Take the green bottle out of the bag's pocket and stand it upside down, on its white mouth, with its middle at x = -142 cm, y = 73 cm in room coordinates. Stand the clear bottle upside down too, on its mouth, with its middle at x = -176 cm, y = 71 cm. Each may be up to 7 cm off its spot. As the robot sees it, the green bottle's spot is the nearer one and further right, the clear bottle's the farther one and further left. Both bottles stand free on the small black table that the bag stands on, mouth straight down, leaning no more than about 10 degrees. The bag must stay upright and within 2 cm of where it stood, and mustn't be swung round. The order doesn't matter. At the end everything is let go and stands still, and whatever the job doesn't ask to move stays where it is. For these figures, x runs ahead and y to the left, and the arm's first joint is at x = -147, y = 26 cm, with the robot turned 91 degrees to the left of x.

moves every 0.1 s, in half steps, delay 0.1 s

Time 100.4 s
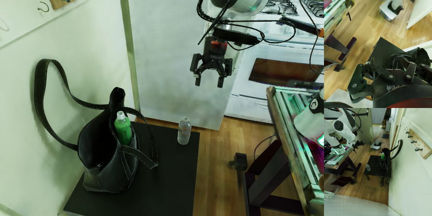C544 R540603379488583446406473480089e622468368

R504574542476526505500
R504578546474526505500
R500580548472528505500
R496570542472524505500
R496574544470526505500
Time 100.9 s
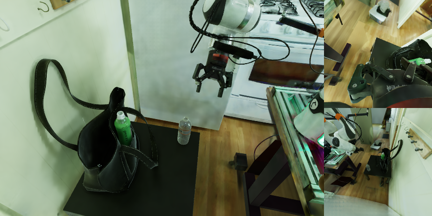C544 R543617385477574437404471500089e609473377

R496578546468528505500
R494572544470526505500
R498578546470526505500
R496582548468528505500
R496574544472526507500
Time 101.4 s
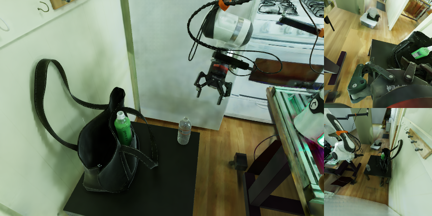C544 R545631391466563430406472520089e597483390

R496578548470528507500
R498582550470528507500
R496572548472526507500
R496578550470528507500
R496582550470530507500
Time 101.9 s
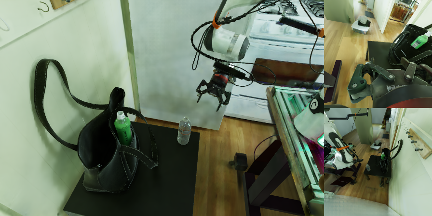C544 R547645397454551427411476540089e590499405

R494574546472528507500
R496578546470528509500
R494582548468530509500
R492574544472528509500
R494578548470530507500
